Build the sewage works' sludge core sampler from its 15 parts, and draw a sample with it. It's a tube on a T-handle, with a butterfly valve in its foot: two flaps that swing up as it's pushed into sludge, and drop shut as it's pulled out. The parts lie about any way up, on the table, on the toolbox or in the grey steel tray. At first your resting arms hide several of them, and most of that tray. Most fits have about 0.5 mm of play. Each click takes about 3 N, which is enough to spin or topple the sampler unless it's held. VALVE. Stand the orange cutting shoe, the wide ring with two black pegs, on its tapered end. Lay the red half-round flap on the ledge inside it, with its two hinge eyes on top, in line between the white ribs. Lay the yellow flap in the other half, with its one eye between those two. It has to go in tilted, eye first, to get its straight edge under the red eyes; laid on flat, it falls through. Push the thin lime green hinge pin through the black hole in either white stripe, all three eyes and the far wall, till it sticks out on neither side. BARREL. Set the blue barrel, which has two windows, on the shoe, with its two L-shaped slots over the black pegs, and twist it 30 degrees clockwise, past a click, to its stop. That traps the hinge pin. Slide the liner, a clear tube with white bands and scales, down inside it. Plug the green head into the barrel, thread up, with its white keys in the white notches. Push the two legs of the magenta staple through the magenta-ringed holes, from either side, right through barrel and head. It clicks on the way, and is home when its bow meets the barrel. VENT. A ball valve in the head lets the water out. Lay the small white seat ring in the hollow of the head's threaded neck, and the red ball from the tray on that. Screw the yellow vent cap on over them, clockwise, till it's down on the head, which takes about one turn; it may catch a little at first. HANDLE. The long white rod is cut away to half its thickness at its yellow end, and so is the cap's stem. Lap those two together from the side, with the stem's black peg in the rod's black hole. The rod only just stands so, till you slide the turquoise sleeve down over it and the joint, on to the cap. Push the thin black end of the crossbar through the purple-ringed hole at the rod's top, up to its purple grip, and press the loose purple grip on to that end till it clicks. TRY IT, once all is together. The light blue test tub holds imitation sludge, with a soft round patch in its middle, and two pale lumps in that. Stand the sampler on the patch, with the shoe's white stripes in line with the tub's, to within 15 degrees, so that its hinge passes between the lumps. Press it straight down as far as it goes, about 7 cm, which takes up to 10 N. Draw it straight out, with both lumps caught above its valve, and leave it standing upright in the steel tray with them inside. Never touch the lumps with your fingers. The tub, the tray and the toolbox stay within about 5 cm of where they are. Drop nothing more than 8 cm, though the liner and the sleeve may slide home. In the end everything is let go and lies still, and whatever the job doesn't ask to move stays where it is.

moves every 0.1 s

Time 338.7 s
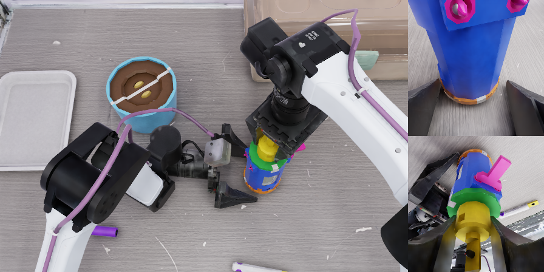C564 R521677328506600506575500434043 L520710326600504493494496400089

R496497500502476498490 L459484508502498500500
R495498501503477498490 L472484509
R493498502503479499490 L486486505
R493499501503486500490 L497491500
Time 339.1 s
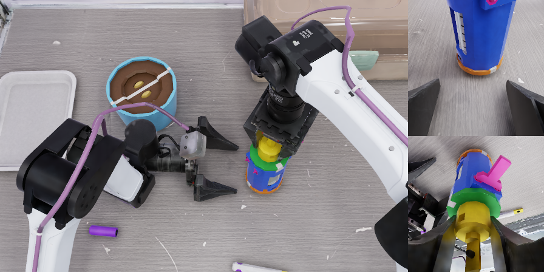C564 R521677327506600507587498451043 L510708330600504497497497400089

R493500501503493500490 L501493497
R493500501503497501490 L501493498
R492500501503499501490 L501494498
R492500501 L501494499
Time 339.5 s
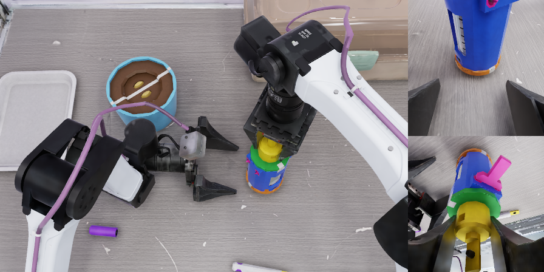C564 R521677327506600507589498454043 L510707329600504496497498400089

R492500501 L501496499
R492500501
R493500501 L501501498
R493500501 L501502498
